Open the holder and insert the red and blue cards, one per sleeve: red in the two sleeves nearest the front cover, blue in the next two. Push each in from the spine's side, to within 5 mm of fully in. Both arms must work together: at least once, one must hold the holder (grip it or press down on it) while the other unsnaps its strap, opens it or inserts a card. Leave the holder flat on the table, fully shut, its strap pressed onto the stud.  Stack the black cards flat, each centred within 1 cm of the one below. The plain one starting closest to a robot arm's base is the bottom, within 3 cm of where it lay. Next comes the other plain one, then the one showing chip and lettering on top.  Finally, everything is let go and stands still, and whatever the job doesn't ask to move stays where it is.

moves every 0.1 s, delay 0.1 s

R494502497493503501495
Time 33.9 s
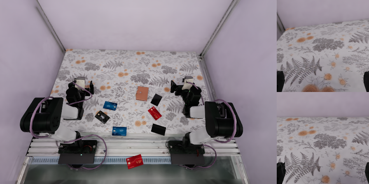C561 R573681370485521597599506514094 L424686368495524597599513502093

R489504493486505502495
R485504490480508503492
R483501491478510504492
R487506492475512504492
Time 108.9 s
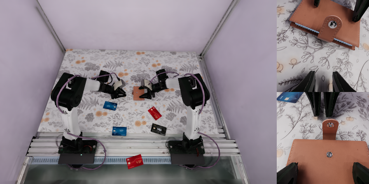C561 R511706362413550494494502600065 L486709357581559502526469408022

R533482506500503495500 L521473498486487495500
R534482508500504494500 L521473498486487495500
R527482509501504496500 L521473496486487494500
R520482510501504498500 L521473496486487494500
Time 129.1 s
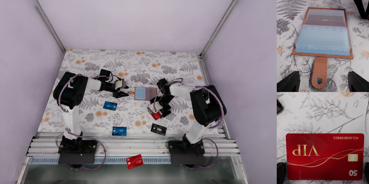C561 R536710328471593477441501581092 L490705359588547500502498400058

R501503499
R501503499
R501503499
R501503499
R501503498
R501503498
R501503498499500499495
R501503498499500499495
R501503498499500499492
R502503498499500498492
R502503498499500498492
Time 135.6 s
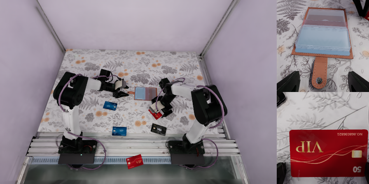C561 R538710329471593477440501580092 L490705359588547500502498400058

R501507496
R501507496
R501500496
R501494496
R499495497
R497496498
R497496498
R499496499
R500499500
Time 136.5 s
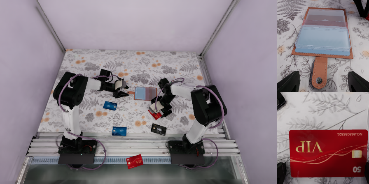C561 R537710328471593477440501580092 L490705359588547500502498400058

R500502500
R500504500
R500507500
R501506500
R501506500
R501506499
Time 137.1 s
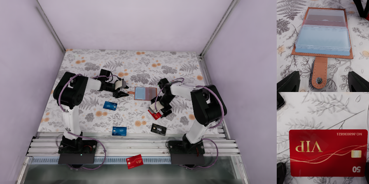C561 R537710329471593477440501580092 L490705359588547500502498400058

R501506499
R501506498
R501506498
R501506498
R501506498
R501506498
R501506498
R501506498
R501506498
R501506498
R501506498498500499495
R501506498498500499495
R501506498498499499492
R502506498498499499492
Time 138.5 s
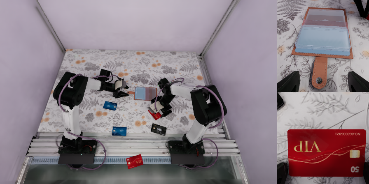C561 R537710329471593477441501580088 L490705359588547500502498400058

R502506498498499498492
R502506498499499498492
R502506498499499498495
R502506499499499498495
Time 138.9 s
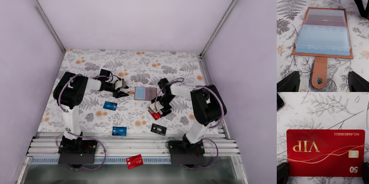C561 R537710329471593477441501581084 L490705359588547500502498400058

R502506498499499498506
R502506498
R502506498
R502506498
R503506498
R502506498
R502506498
R502506498
R502506498
R502506498
R502506498
R502506498
R502506498
R503497498497499500500
R503489498496499502500
R502480499494499504500
R501472499493499506500
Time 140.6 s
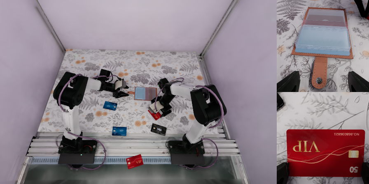C561 R537710328471593476440502580084 L490705359588547500502498400058

R500473500495500507500
R498477501497500507500
R497483499498500505500
R496484500499500505500
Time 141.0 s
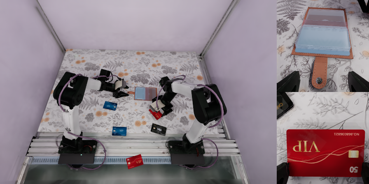C561 R538707328470591472440505580084 L490705359588547500502498400058

R496484502499500505500
R496485502500500505500
R496486503500500504500
R497489503501500503500
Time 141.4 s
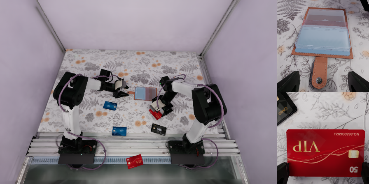C561 R538706328468590470440505579084 L490705359588547500502498400058

R498492502
R499496501
hold
hold
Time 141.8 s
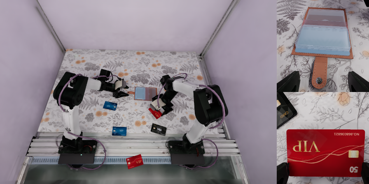C561 R537703328466589471439503579084 L490705359588547500502498400058

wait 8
R502496515500508500500
R504491528500516500500
R504487541500523500500
R504488546499526500500
R503493542496527500500
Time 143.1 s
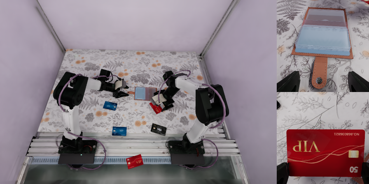C561 R538700337462590479450499587084 L490705359588547500502498400058

R503497540495528500500
R502500541495529500500
R502502543496529501500
R501505545497529501500
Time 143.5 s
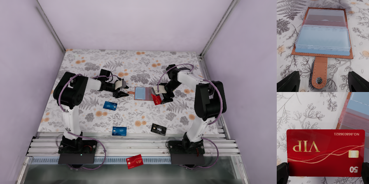C561 R540698350459590488474501597084 L490705359588547500502498400058

R501507544498527501500
R500507536498522501500
R499512525499515500500
R499516515500509498500
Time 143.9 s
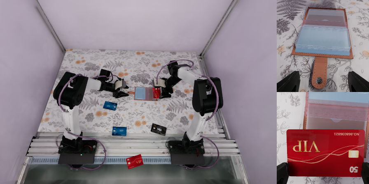C561 R541699360457590495497504600084 L490705359588547500502498400058

R499515510500505498500
R499517507500503497500
R501520505500502496500
R501521504500502495500
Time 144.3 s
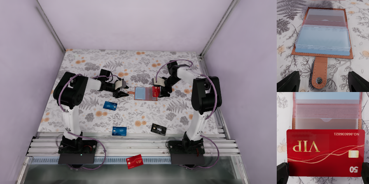C561 R541701363457590497502504600084 L490705359588547500502498400058

R502520503500502495500
R501517501499501496500
R500514499499501496500
R500516499499500497500
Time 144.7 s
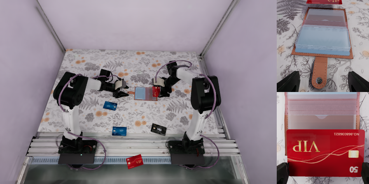C561 R542703364459591498503503600084 L490705359588547500502498400058

R500517499499500497500
R499520498
R499522497499500497500
R500519498
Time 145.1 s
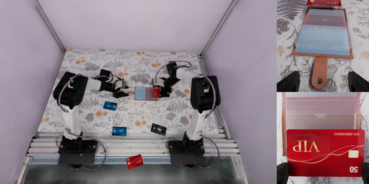C561 R542705364459591498503503600084 L490705359588547500502498400058

R499516498
R499513500
R499512499
R499512498
